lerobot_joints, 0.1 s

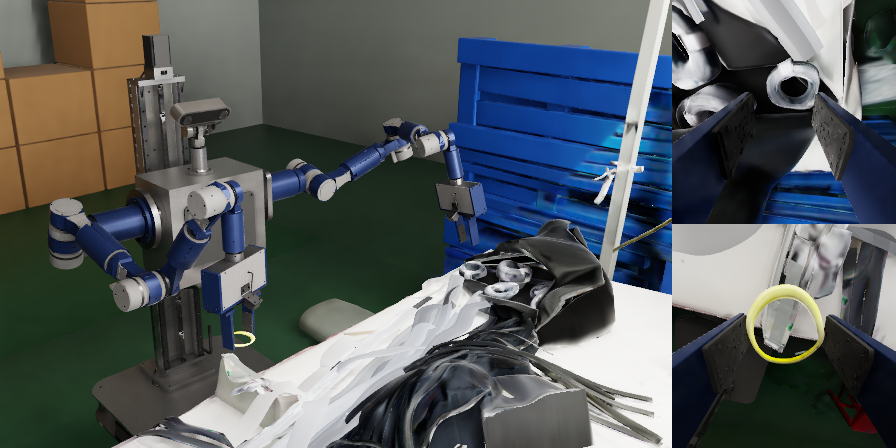R joints -18 96 85 -69 5 142 -7, 534 -218 165, 0 0 -100, 32 -95 0, 59. L joints -78 19 70 -106 -97 85 78, 467 627 138, 19 16 -97, -97 19 -16, 44. Torso joints 277. Base. Camera 1604 -916 869, -70 63 -34, 67 74 0
{"right_j1.pos": -17.7, "right_j2.pos": 96.0, "right_j3.pos": 84.9, "right_j4.pos": -69.5, "right_j5.pos": 4.9, "right_j6.pos": 141.6, "right_j7.pos": -7.5, "right_grip.pos": 68, "left_j1.pos": -78.5, "left_j2.pos": 18.8, "left_j3.pos": 69.9, "left_j4.pos": -105.8, "left_j5.pos": -97.3, "left_j6.pos": 85.4, "left_j7.pos": 78.3, "left_grip.pos": 51, "t1.pos": 277.2, "forward.pos": 0.0, "left.pos": 0.0, "turn_left.pos": 0.0}

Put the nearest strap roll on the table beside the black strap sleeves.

{"right_j1.pos": -17.7, "right_j2.pos": 96.1, "right_j3.pos": 84.9, "right_j4.pos": -69.5, "right_j5.pos": 4.9, "right_j6.pos": 141.6, "right_j7.pos": -7.5, "right_grip.pos": 62, "left_j1.pos": -69.2, "left_j2.pos": 18.4, "left_j3.pos": 60.4, "left_j4.pos": -104.3, "left_j5.pos": -95.4, "left_j6.pos": 88.4, "left_j7.pos": 78.5, "left_grip.pos": 49, "t1.pos": 277.2, "forward.pos": 0.0, "left.pos": 0.0, "turn_left.pos": 0.0}
